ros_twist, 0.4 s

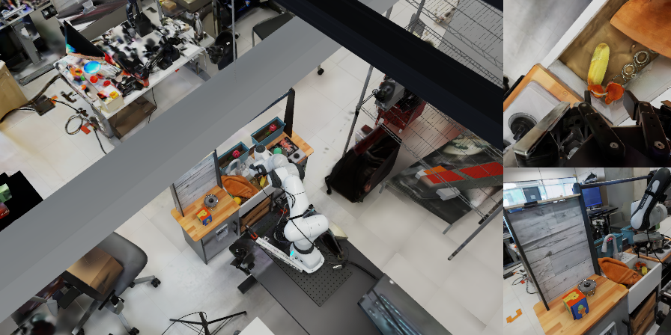R 640 -242 198, 0 -8 -100, 71 70 -5, 48. Camera -612 942 3153, 39 -34 -86, -64 -76 1

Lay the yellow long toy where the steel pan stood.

twist: {linear: {x: -0.013, y: 0.004, z: -0.067}, angular: {x: 0.00, y: 0.00, z: -0.16}}
gripper: {position: 0.048}
